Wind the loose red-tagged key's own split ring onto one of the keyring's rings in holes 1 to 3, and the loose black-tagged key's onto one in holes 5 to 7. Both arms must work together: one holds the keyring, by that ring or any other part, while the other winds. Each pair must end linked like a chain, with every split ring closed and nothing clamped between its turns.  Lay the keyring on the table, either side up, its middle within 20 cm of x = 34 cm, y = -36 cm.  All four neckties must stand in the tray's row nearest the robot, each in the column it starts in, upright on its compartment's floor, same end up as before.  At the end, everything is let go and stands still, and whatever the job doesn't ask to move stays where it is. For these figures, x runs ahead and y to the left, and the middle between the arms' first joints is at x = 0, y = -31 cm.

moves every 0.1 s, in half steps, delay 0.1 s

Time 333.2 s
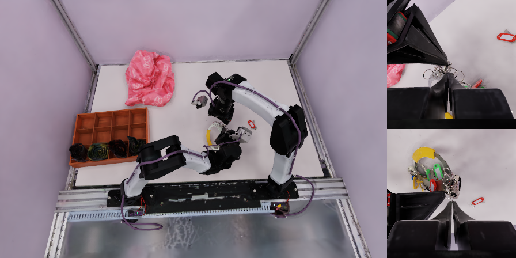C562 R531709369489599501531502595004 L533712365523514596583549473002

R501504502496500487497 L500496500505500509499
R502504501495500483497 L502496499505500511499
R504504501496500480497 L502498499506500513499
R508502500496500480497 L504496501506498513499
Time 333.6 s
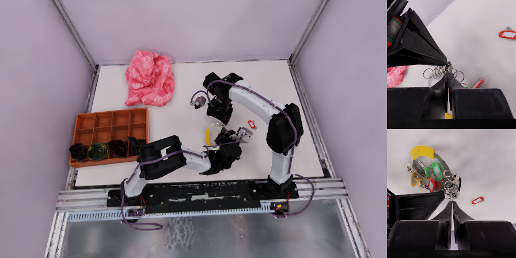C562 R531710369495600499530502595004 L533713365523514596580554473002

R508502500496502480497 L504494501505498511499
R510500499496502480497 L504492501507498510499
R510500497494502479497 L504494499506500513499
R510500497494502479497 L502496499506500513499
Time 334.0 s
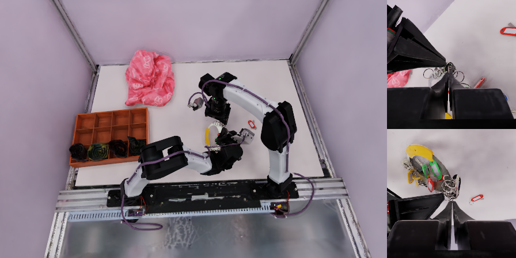C562 R530711369502600497530502595004 L533713365522514597576560474002

R511500496495502478497 L504494499508498512499
R513500496495502478497 L502494501507498510499
R513498496497502482497 L504492499506498506499
R512496498498502488497 L502490499
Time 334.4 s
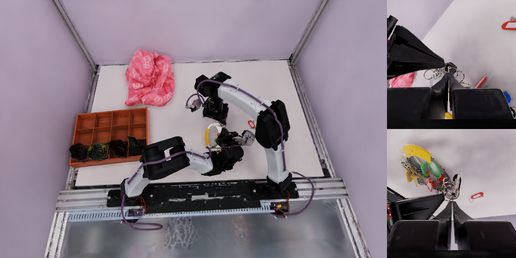C562 R530712369509599495530502595004 L533713365521514597571566475002

R512494498499502490497 L502490499
R512494498500502492497 L502490501
R510494499500502494497 L502490501
R510496499 L501492502
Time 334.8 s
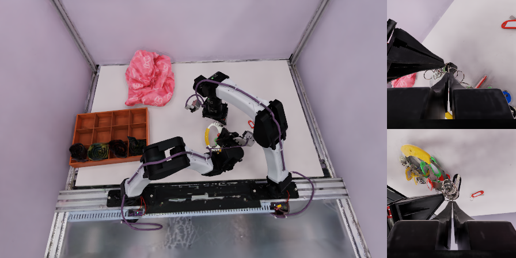C562 R530711369511599495530501595004 L533713365522513597570566475002

R508498500 L499494502
R506500498 L497494503
R504500499 L497496503
L497496503
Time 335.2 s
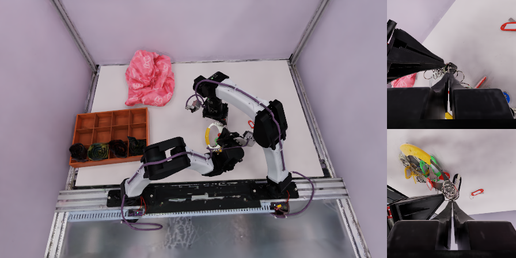C562 R531711369513599495530501595004 L534713365522513597571566475002

L497496503
L496496501
L496496501
L496496501
L496496501
L496496501
R501500498 L496496501497498490499
R501498498 L494496502494498479499
R501496498 L494496502491498469499
R502496499 L494496502489500464499
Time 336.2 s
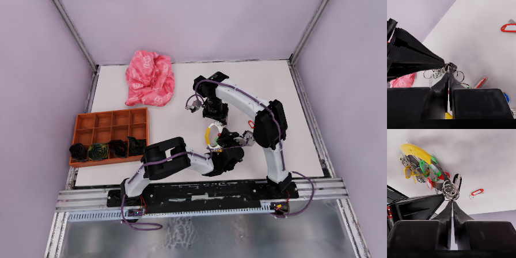C562 R531711369513599495530501595004 L534713365521512597574562476002

R499494498 L494494502486502460499
R499494498 L494496502485504459499
R496494501 L492496500485506459499
R496494501 L492498500483506459499
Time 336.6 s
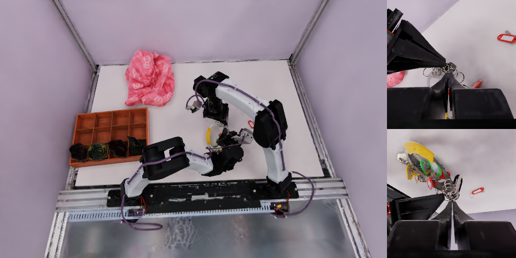C562 R531711369514599495530501595004 L534712365521512597584548476002

R494494502 L492498502483508459499
R494492502 L492500502483508459499
R494492502 L492500502483508459499
R494492502 L494500502483510459499
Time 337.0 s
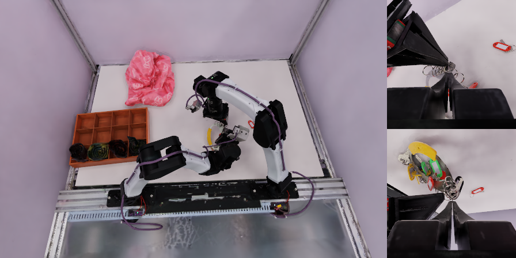C562 R531710369513599495531501595004 L533711365522512597592531475002

R496494501 L496502499481510460499
R498496499 L498504499481512460499
R498496499 L499506498484512469499
L499506496487512479499
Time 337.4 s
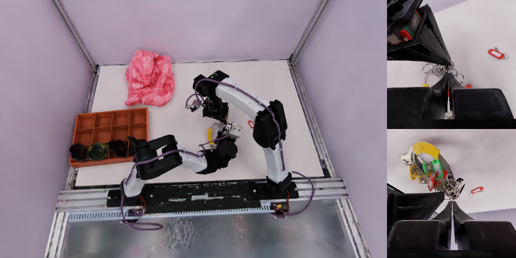C562 R531709369513599495531500595004 L532710366524513596596515475002

L501506496490512486499
L501508496491512490499
L501508498492512494499
R496500499 L499508498492512494499
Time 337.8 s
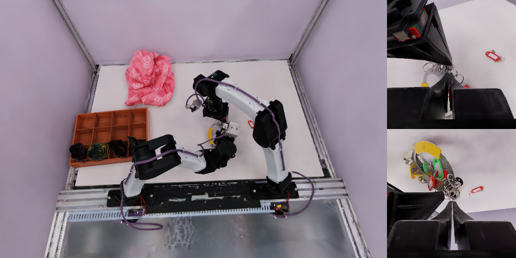C562 R531709369514599495531501595004 L532710366524513596596510474002

R496500499 L501508498493512496499
L503508495496510499499
L503508497497506503499
L503508497497504505499
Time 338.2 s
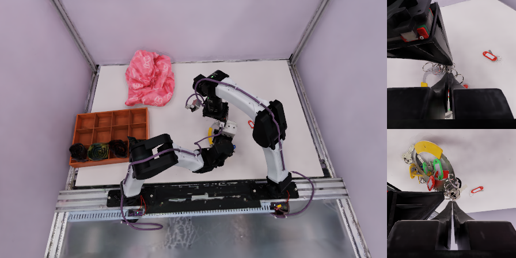C562 R531709369514599495531501595004 L532710366528514595596506471002

L503508497
L503508497
L503508497
L503508497
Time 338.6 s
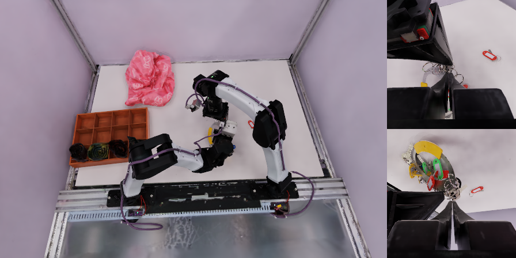C562 R531709369514599495531501595004 L532710366528515595595506471002

L503508497
L503508497
L501506498
L502506499
L502506499
L502506499
L502506499
L500504500
L500504500
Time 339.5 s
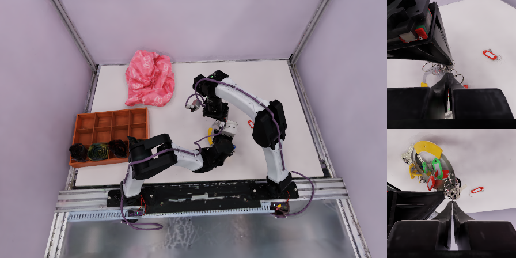C562 R531709369514599495531501595004 L532710366528515595595507470002

L500504500
L500504500
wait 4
R502502501500500500514
R504504501500500500507
R504506499500500500506
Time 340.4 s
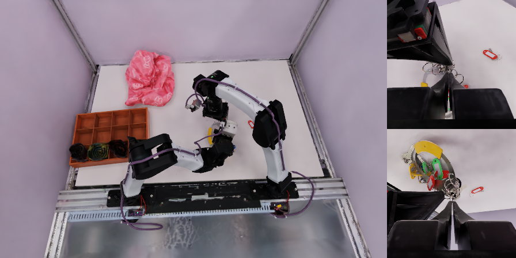C562 R531709369513599495531501595014 L532711366528516595595508470002

R506508498
R504506499
R504504501
hold
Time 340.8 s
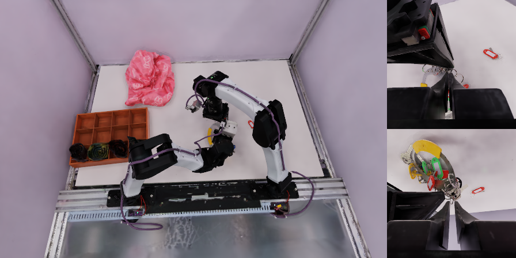C562 R531710369514599494531501595011 L532711366528516595595508470002

hold
hold
hold
R501496502
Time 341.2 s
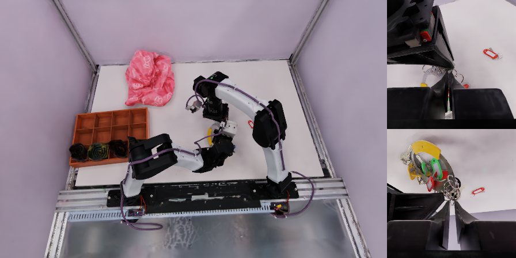C562 R531711369514599494531501595011 L532711366528516595595508470002

R500494500
R500494500
R500494500
R500496500
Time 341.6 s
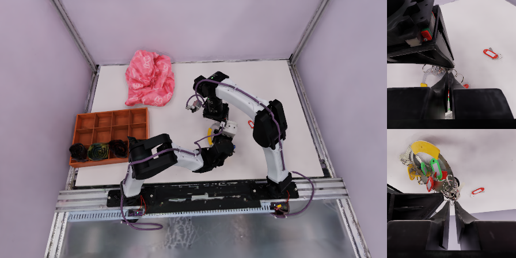C562 R531711369514599495531501595011 L532711366528516595595508470002

hold
hold
hold
R500500500502500506500
R502500499504500511500
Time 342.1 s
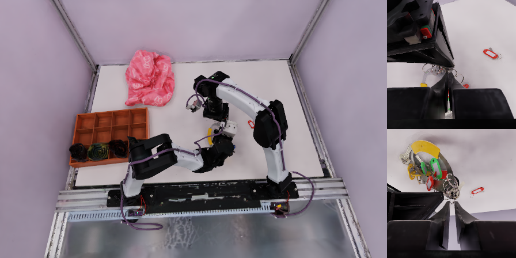C562 R531710369513599495531501595011 L532711366528516595595508470002

R502498499506500521500
R497496503509500529500
R491496505511500536500
R485500507512498540500
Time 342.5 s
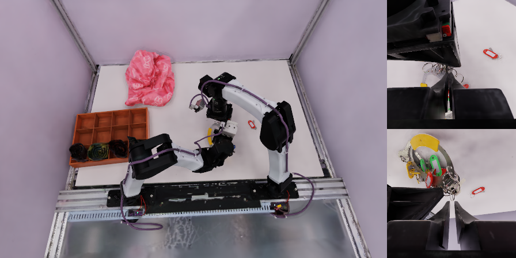C562 R535709368505600498531500595011 L532711366528516595595508470002

R480504508512498545500
R476504511512498546500
R475504514513498548500
R473502515515496550500
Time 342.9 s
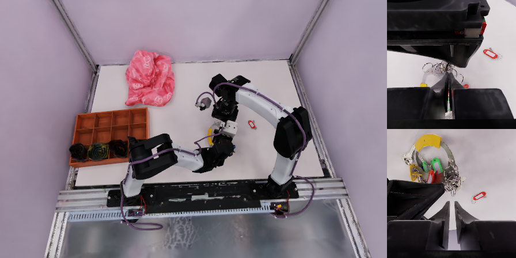C562 R536709367488599503532501595011 L532711366528516595595508470002

R471502515515496550500
R469500516515496550500
R467498516514496546500
R467498516513494544500
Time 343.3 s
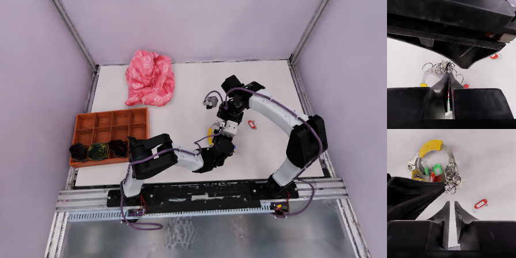C562 R537710367469595510533501594011 L532711366528516595595508470002

R467498516512494540500
R469498516512494538500
R469496516509494529500
R471494515506496521500
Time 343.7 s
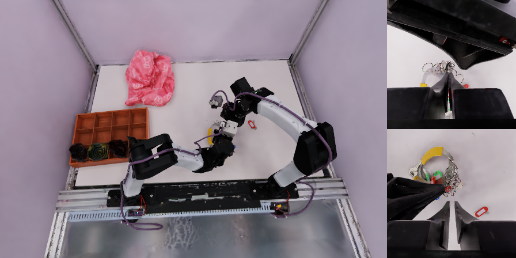C562 R536710367456589514532501595011 L532711366528516595595508470002

R471494515505496515500
R476498511502496512500
R478500509501496510500
R479500506501496510500
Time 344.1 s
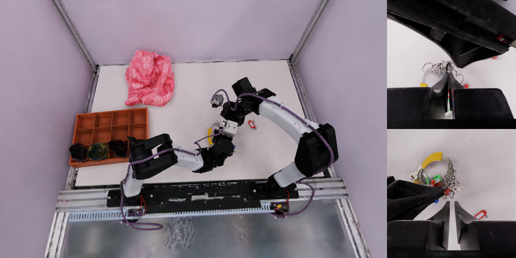C562 R535709368453587515532501595011 L532711366528516595595508470002

R483502507500498508500
R489504505
R494506502
R498508499
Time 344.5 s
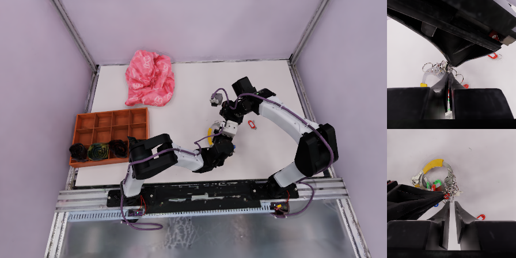C562 R533708369449585516530501595011 L532711366528516595595508470002

R501508498
R501508498
R503508497
R503506497
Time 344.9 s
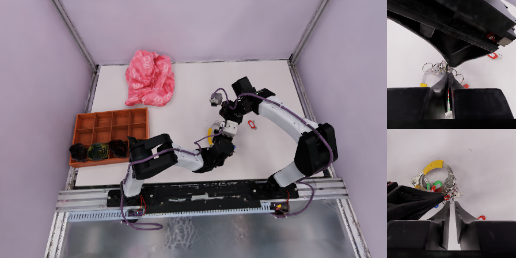C562 R532709369449585515530501595011 L532711366528516595595508470002

R502502499
hold
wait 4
R500498500504500505505
R500500500505500511505
